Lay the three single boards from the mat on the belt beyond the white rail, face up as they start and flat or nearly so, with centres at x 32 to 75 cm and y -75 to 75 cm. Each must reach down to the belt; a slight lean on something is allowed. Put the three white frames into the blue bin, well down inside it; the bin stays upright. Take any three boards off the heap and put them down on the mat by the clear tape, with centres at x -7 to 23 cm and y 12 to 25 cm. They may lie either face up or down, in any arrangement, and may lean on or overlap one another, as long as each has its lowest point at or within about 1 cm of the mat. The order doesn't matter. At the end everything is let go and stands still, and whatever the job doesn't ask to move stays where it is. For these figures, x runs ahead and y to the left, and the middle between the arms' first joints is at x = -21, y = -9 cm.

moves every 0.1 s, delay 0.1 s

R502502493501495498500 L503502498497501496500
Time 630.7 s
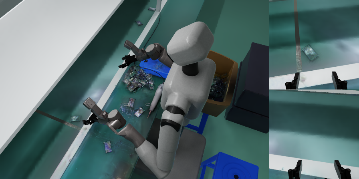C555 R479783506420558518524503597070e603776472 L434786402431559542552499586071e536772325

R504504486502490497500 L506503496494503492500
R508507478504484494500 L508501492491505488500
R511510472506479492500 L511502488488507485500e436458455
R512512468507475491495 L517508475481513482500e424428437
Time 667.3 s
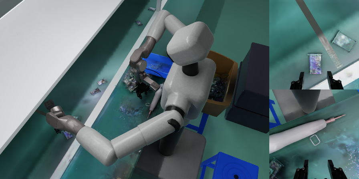C555 R519798444515598484433498426042e547704520 L401795385484596523580499560050e478718326

R511507489501470500500e474484477
R508506491502472501500
R506505494502479501500
R505503495501484501500
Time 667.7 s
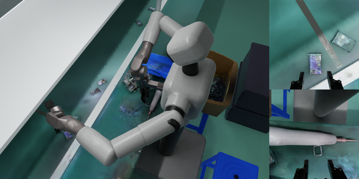C555 R524801440520598493469499405042e538700512 L401795385484596523580499560050e478718326

R502502498500492501500e493490491
Re496490494
R498499503
R498499501
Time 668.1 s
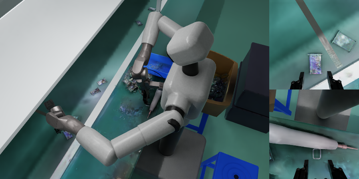C555 R525802439520598495479499402042e535698508 L401795385484596523580499560050e478718326

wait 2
R501508500500499500500
R503517499500497500500
R506522498501496499500
R507523498500497499500e492509491
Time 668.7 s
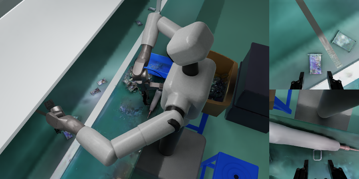C555 R525806439520598496482500402042e534700507 L401795385484596523580499560050e478718326

R506518499e494507493
R504513501
R502509500501500500487
R501507499500500500487
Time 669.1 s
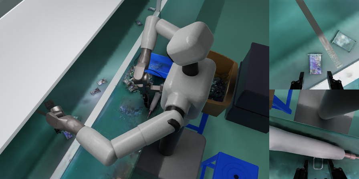C555 R527812438520598496484500401040e532702505 L401795385484596523580499560050e478718326

R501504499500500500463
R501503499500500500470
R501501500500500499481
R501500500500500499481
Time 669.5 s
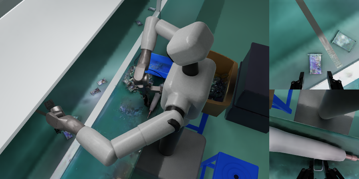C555 R527813438520598497484500401021e532703505 L401795385484596523580499560050e478718326

R501500500500500500481
R500495500
R500489500
R498482501
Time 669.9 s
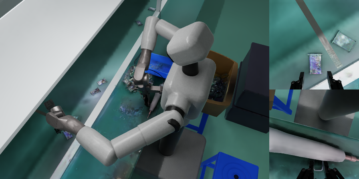C555 R527812438521598497484500401021e532702505 L401795385484596523580499560050e478718326

R498478501
R498479501
R498481501
R498489501
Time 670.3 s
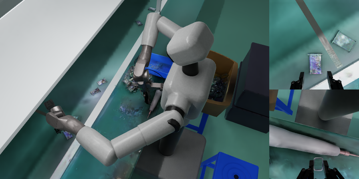C555 R527804438521598497484500401021e534698506 L401795385484596523580499560050e478718326

R498496500e500493499
Re499495498
hold
hold
